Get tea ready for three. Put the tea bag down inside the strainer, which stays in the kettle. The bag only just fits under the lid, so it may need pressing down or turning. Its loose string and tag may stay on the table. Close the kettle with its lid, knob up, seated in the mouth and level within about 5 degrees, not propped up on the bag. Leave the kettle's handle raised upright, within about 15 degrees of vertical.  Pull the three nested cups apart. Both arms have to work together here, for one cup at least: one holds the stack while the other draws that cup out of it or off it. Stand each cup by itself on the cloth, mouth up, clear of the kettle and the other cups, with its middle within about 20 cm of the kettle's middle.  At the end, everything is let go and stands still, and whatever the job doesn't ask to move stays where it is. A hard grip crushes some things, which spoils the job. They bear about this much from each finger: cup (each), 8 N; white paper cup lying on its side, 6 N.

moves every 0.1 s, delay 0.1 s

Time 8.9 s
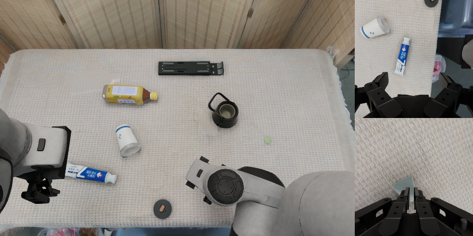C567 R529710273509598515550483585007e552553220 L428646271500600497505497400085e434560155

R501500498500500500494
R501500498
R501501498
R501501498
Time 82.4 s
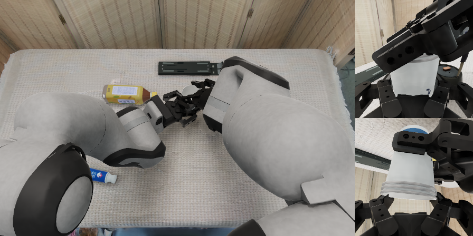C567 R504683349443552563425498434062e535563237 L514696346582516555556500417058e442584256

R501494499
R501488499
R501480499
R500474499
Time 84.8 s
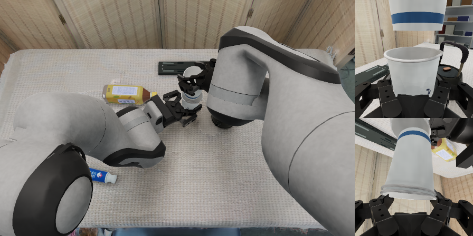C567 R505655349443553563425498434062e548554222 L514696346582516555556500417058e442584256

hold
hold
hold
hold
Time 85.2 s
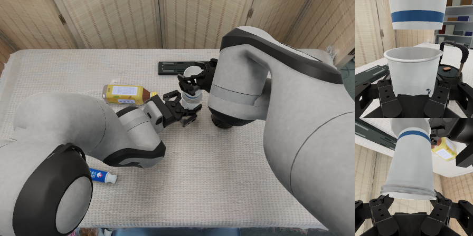C567 R505655349443553563425497434062e548554222 L514696346582516555556500417058e442584256

hold
R500514502
R501527503
R501540503
R501549505
R502540506
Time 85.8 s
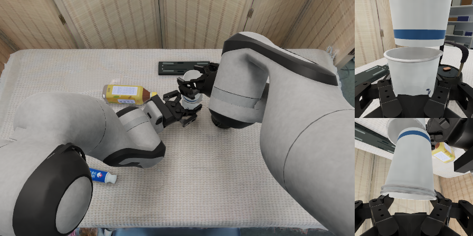C567 R505660348441552562426495433062e546555224 L514696346582516555556500417058e442584256

R502537508501501498500
R502532509502502498500
R502529509502502498500
R503524509502502498500
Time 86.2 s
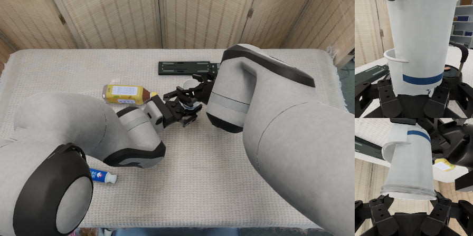C567 R504670347441553561426495433062e542557229 L514696346582516555556500417058e442584256

R503522509502501498500
R502520510502501498500
R502519510502501498500 L500498501
R502519510502502498500 L500498501
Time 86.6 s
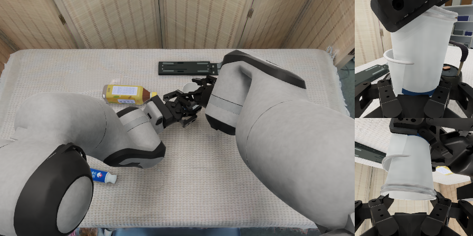C567 R504675347441553561426496433062e539559231 L514696346582516555556500417058e442584256

R502516510502502498500 L500498501
R502516509 L500498501
R502516509 L500498501
R502518509 L500498501
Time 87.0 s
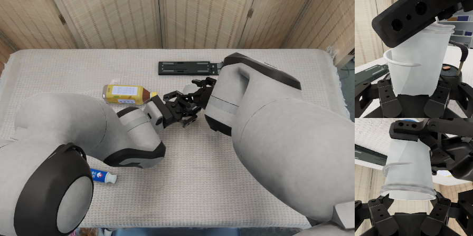C567 R504677347442553562426496433062e538560233 L514696346582516555556500417058e442584256

R502517508 L500498501
R502515508 L500498501
R502513508 L500498501
R502512508
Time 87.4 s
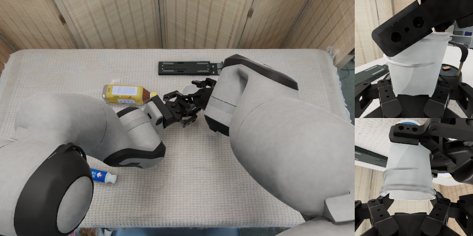C567 R504679347442553562426496433062e537561234 L514696346582516555556500417058e442584256

R502511507
R502510507
R501507505
R501504504
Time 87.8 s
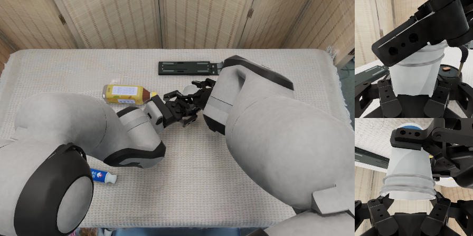C567 R504681348443553563425497434062e536562235 L514696346582515555556500417058e442584256

R501500502
R501498501
R501497500
R501497500
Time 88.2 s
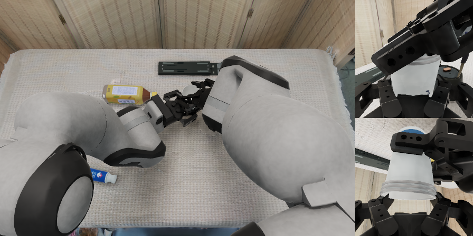C567 R504682349443553563425498434062e535563236 L514696347582515555556500417058e442584256

R501497500
R501497500
R501497500
R501497500
R501497500
R501497500
R501497500500500501523 L499501499
R501497500500500501523 L499501499
R500497499500500501520 L499501499
R498499498500499500511 L499501499
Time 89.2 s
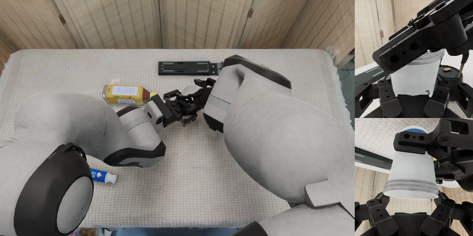C567 R505682350444553564424498435079e535562236 L514696347582515555556500417058e442584256

R496500497
R495501496
R496502496
R497502497
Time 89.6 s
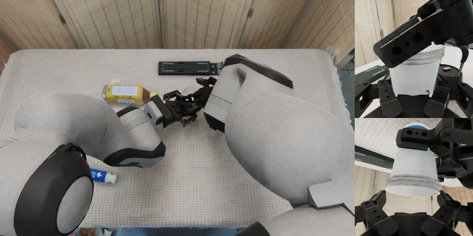C567 R505681350443552564424498435085e535562236 L514696346582516555556500417058e442584256

R498501497
R499501497
R500501498
R501501498
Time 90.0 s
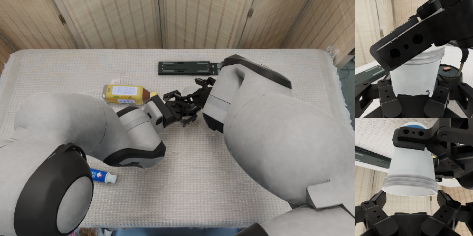C567 R504681349443552563425498434085e535562236 L514696346582516555556500417058e442584256

hold
hold
hold
hold
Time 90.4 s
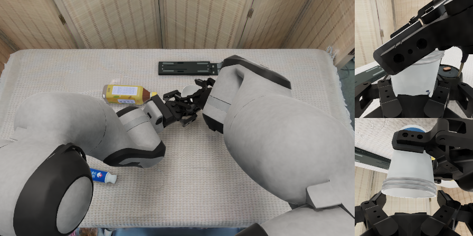C567 R504682349443553563425498434085e535562236 L514696347582516555556500417058e442584256

hold
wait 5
R498502500500501501500
R496504499499501502500
R496504500
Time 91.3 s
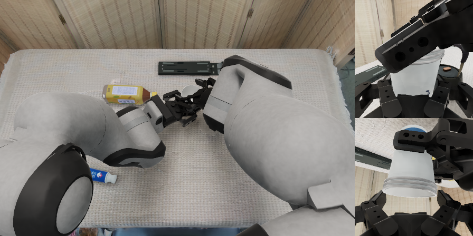C567 R504681349443553563425498434085e535562236 L514696347582516555556500417058e442584256

R497503501
R498502502
R498502502
R498502502
R498502502
R498502502
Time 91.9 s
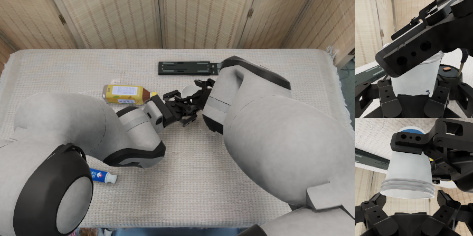C567 R504682348443553562425498433085e535562236 L514696347582516555556500417058e442584256

R499502502
R499502502
R500503502
R500503502
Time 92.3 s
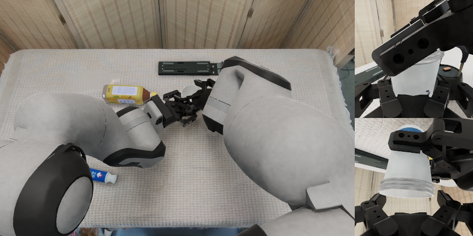C567 R504682348442552563425496434085e535562236 L514696347582516555556500417058e442584256

R500503501
R500502502
hold
R500499502
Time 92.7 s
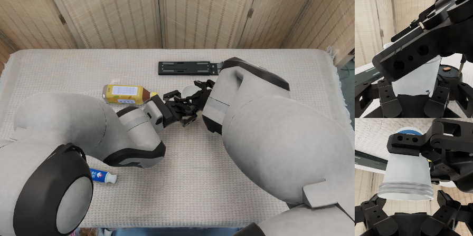C567 R503683348442552563425496434085e535563236 L514696346582516555556500417058e442584256

R500499503
R500498503
R501498503
R502498504
R502499503
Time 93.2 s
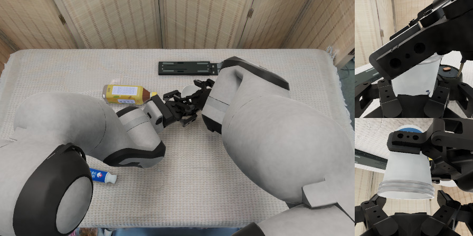C567 R503682349442552563425496434085e535563236 L514696347582516555556500417058e442584256

R502500502
hold
hold
R500501499500499499477
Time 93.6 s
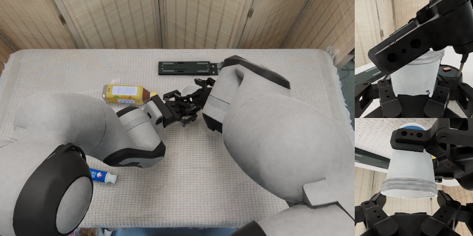C567 R504682350443552563424496435085e535563237 L514696347582516555556500417058e442584256

R500500499500499499477
R500500499500499499481
R500499499500499499490
hold
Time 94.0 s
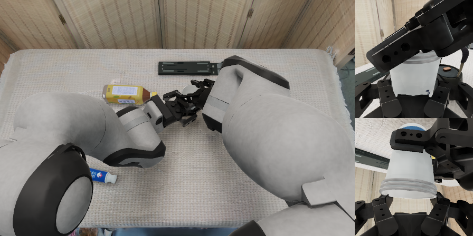C567 R504682350443552563425496434062e535563237 L514696346582516555556500417058e442584256

hold
R501494499
R501488499
R502481499
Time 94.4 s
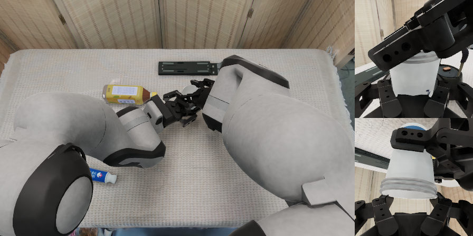C567 R503682350442552563425497434062e535563237 L514696346582516555556500417058e442584256

R502474499
R503462498
R503454496
R503448495
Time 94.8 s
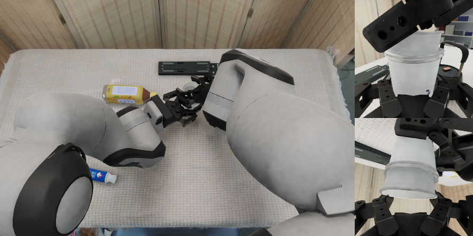C567 R504676351442553562426498433062e537561234 L514696346582516555556500417058e442584256

R502445494
R501445492
R500447491
R499463490
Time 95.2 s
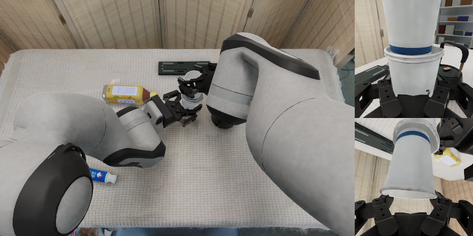C567 R505662352443553563425498433062e543557228 L514696346582516555556500417058e442584256

R498478490
R498492490
R498500489
R498503489
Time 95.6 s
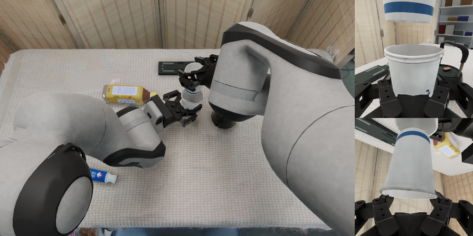C567 R505654352442551564425498434062e547555224 L514696346582516555556500417058e442584256

R499502490
R499500491
R499498494
R500497496
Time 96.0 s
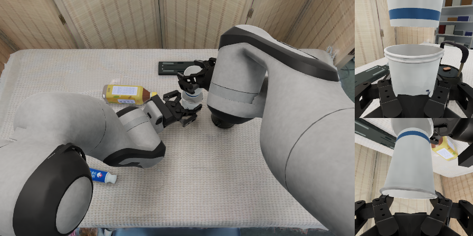C567 R505655350443553563425497434062e547555223 L514696346582516555556500417058e442584256

R501497498
R502499500
hold
R501501502
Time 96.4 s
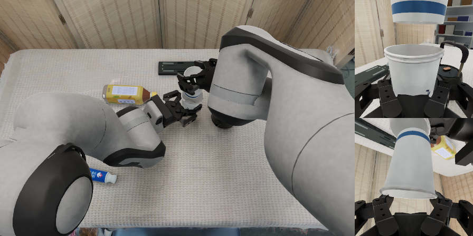C567 R505654349442552563425497434062e548554222 L514696346582516555556500417058e442584256

R500501502
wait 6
R502487493500496500500
R505474484500492499500
R508473469500488499500
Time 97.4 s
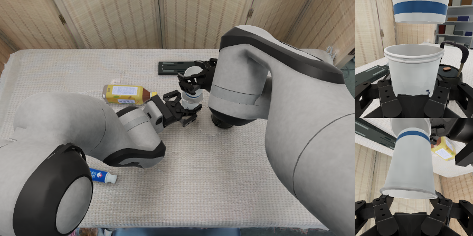C567 R505654349442554561426498432062e550554221 L514696346582516555556500417058e442584256

R511476456501484499500
R511483450501484500500
R512489444500482502500
R512492442500481502500
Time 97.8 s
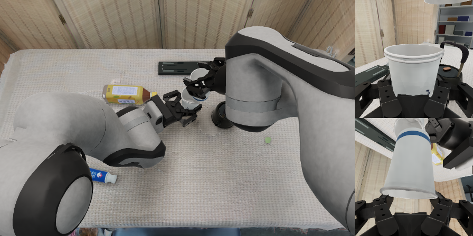C567 R509649341437557553437501423062e558552214 L514696346582516555556500417058e442584256

R511494445500481502500
R511493445501481502500
R511493444502480503500
R509493449502482503500
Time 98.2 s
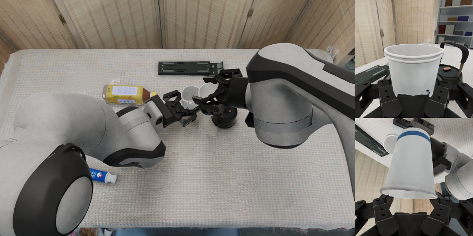C567 R513649327429558539453502412062e567552205 L514696346582516555556500417058e442584256

R509500451502482503500
R509507452502481503500
R507520462503485503500
R505530472503491502500
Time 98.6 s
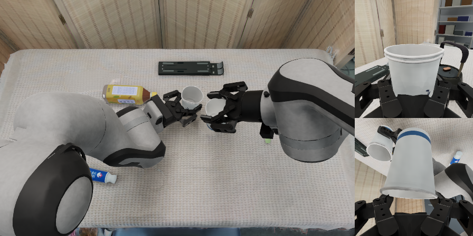C567 R517650314422558526468500405062e573553199 L514696346582516555556500417058e442584256

R502538483503495502500
R499542491503497501500
R497544497503497501500
R497546501503498501500
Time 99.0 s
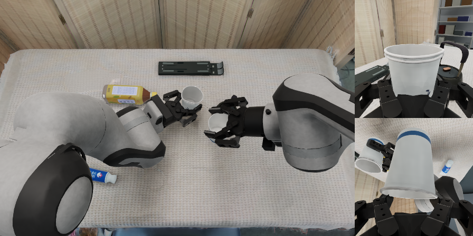C567 R519661308421557522473500404062e572553202 L514696346582516555556500417058e442584256

R497547503503498501500
R498548505503499501500
R499548507503499500500
R499548509503499500500
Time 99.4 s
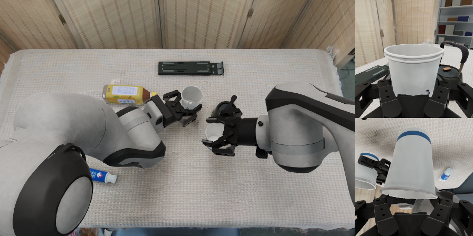C567 R518674306420556522474499404062e564552213 L514696346582516555556500417058e442584256

R499546511504499500500
R500542511504499500500
R500536511504499500500
R500525511504499500500
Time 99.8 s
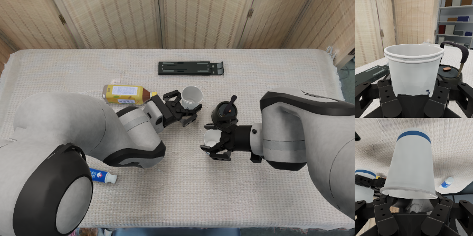C567 R518686306420556521474499403062e553555225 L514696346582516555556500417058e442584256

R499520511504499500500
R498516510504499501500
R497514509504500501500e490510520
R497513508504500501500e492509519
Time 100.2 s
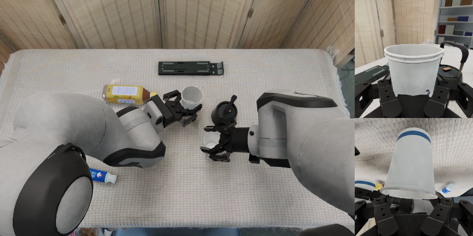C567 R519693307421557520475499403062e547558231 L514696346582516555556500417058e442584256

R497512508504500502500
R499511508504500502500
R499511509505500502500
R499510509505501502500
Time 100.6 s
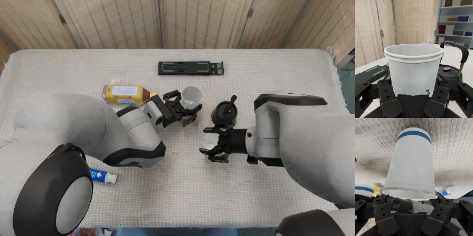C567 R518696307421558520475499403062e545559234 L514696347582516555556500417058e442584256

R498508508504501502500
R498505508504500502500
R498502508504500502500
R498500509505500502500
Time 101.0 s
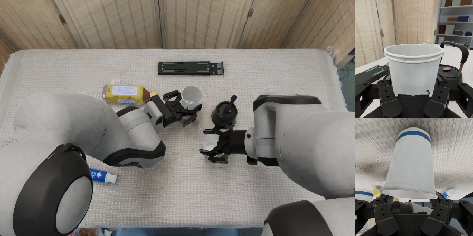C567 R519698307421558520475499403062e544560236 L514696347582516555556500417058e442584256

R498500508505500502500
R498500507505501502500
R499501506504501502500
R500501504
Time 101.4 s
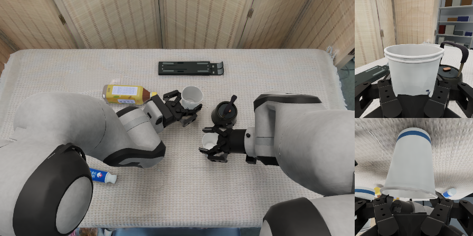C567 R518698308420557522475501403062e543561237 L514696347582516555556500417058e442584256

R500501502
hold
hold
hold
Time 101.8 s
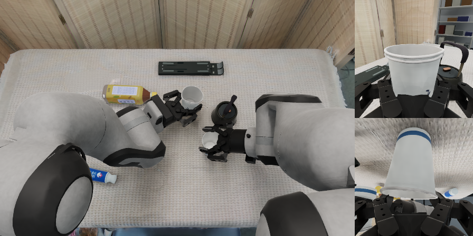C567 R518698309420555523474503403062e543561238 L514696347582516555556500417058e442584256

R500499500499500500523
R500499500499500500523
R500499500499500500520
R500499499499500500511
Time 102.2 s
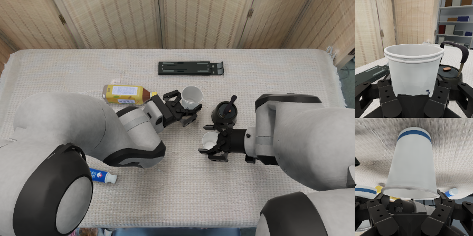C567 R518698309420555523474503403078e543561238 L514696347582516555556500417058e442584256

hold
hold
hold
R500485499
R500471499
